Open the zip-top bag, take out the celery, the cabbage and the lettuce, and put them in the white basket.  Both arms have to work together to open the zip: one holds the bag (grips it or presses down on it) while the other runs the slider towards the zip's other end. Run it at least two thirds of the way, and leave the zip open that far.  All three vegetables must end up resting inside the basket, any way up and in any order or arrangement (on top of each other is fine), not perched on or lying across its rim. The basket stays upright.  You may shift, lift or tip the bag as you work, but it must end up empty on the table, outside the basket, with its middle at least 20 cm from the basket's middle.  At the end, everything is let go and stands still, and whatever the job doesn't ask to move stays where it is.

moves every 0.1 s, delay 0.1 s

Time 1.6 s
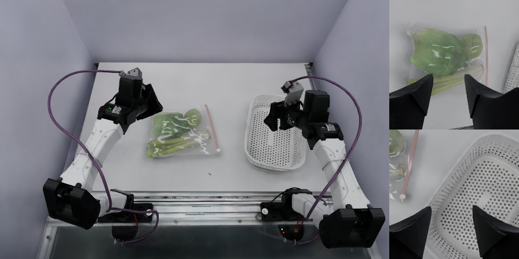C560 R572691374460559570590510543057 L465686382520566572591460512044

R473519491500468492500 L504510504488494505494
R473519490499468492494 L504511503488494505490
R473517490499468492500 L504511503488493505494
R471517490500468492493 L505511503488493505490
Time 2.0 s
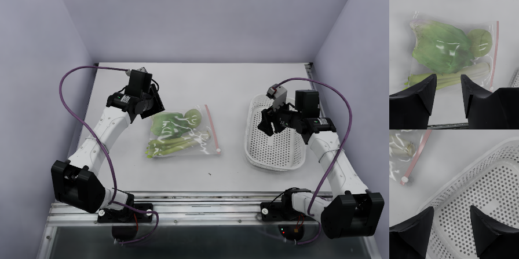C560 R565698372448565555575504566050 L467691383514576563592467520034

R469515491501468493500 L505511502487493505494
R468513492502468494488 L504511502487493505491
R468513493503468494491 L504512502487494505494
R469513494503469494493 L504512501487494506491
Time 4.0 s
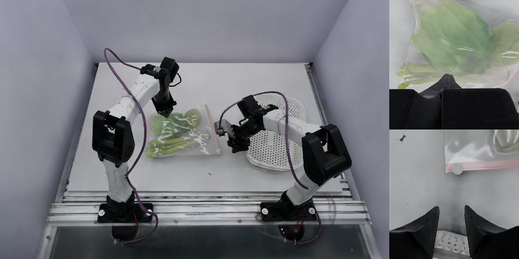C560 R539729362445583491488503599036 L472707388493597524591496541000

R492497505502496501500 L500499497498498503500
R494496505501497501500 L500498496498498503500
R494495506502498501500 L500497496499498503500
R494494506502498501500 L500497496499499503500
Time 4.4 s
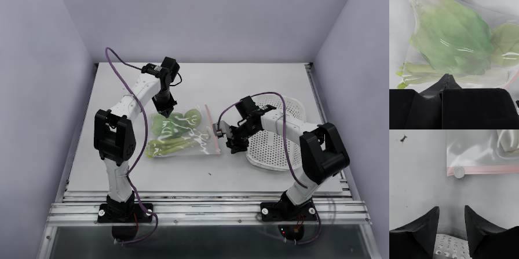C560 R538730361446583490486503599036 L473708388492597523591497542000

R495494505 L500497497
R496495504 L500497498
R498497501 L499498499
L498500499
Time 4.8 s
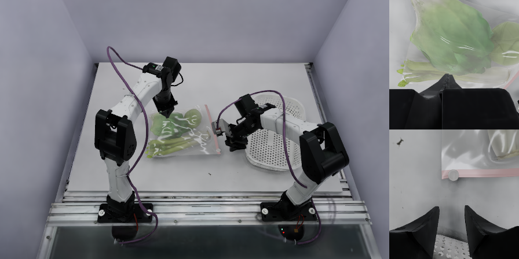C560 R536728363445583491485500599036 L473707388491597522591499542000

R501501497
R501501498
R501500498
hold
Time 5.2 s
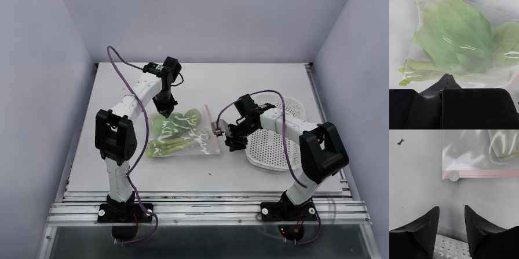C560 R536728363445583491484500599036 L472707388489597522590500543000

hold
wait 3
R493509501 L500510501
R488517501 L500517501500499499500
R488518502500499501500 L500519501
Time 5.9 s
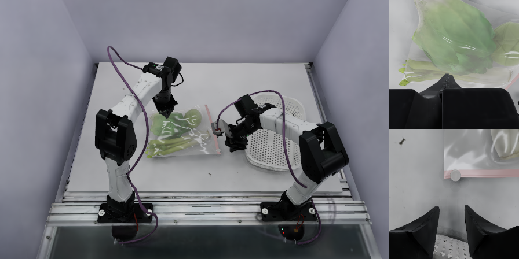C560 R536729363445583490484501599036 L472707387489597522590500543000

R488520501 L501520502
R490519501 L501516505
R490517500 L502515505
R491516497 L501515504
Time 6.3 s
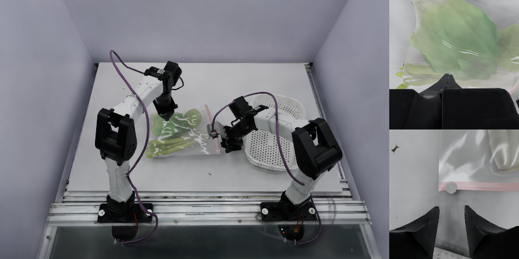C560 R532733364445583489482500598036 L472712387489597521590501543000

R493514496 L501514503
R494512495 L501514503
R497511495 L500514502
R501511495499502498500 L500514502
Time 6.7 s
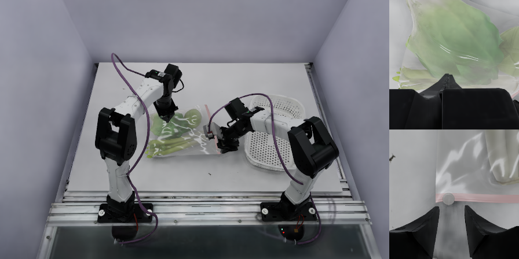C560 R528734364444582490481500598036 L472715387489597521590501543000

R503510496499502498500 L500514502
R504510496499502498500 L500513502
R504510495498502498500 L500512502
R504510495498502498500 L500510502
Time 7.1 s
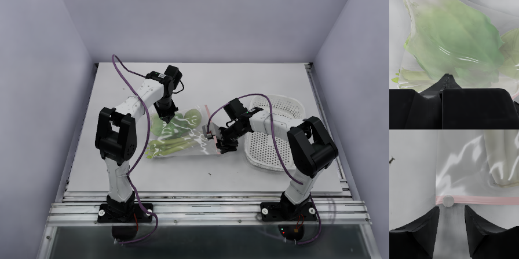C560 R528734364444582490481499598036 L472717387489597521590501543000

R504509496 L500510502
R503506497 L500510502
R501502500 L500509502
L500509502
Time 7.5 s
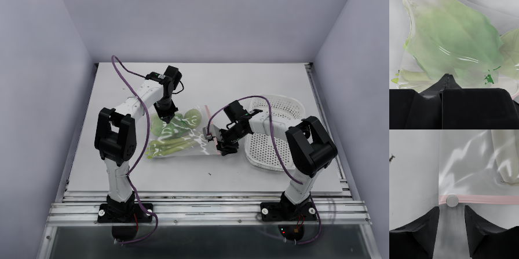C560 R529737362445583489483502599036 L472717387490597522590500543000

L500509502
L500509502
L501509502
L501509501
L501509501
L500509502
L500509502
R500499500500500500464 L500509502
R500499500500500500464 L500509502
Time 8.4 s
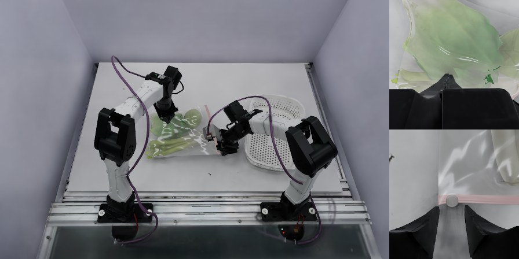C560 R529737362445583489483501599030 L472717387490597523590500543000

R500499500500500500477 L501509502
R500499500500500500486 L501509501
R500499500500500500486 L501509501
R500499500500500500486 L500509502
R498499507 L500509502
R497499514 L500509502
R494498529501500501490 L500509501
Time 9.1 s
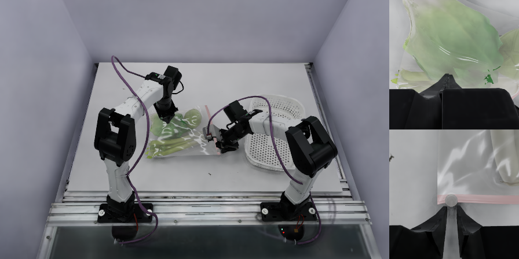C560 R529737363445583490483501599014 L472717387490597523590500543000

R491497540502499501490 L500509501
R489497547502499502490 L500509501
R489496549503499502490 L500509501
R489496549503499502490 L500509501
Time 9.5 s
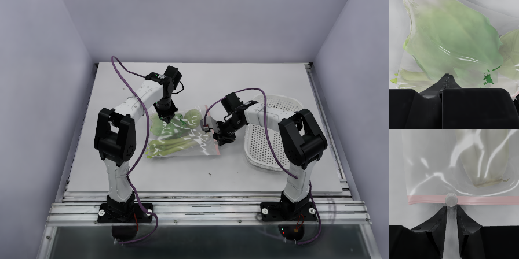C560 R526737374446584490483501599014 L472717387490597523590500543000

R489496548503499502490 L500509501
R488496549503499503490 L500509501
R488496549503498503490 L500509501
R488496546503498503490 L500509501
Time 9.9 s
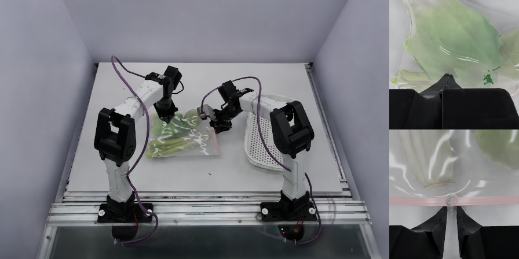C560 R524736388446584492484499599014 L472717387490597523590500543000

R489496540503498503490 L500509501
R491496532502498503490 L500509501
R493497521502498503490 L500509501
R493497519502498503490 L500509501
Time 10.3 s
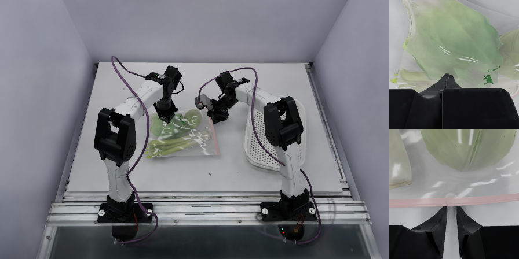C560 R521736400446584494484498599014 L472717387490597523590500543000

R494497517502498503490 L500509501
R493496519502498503490 L500509501
R493496517502498503490 L500509501
R494497515502498503490 L500509501
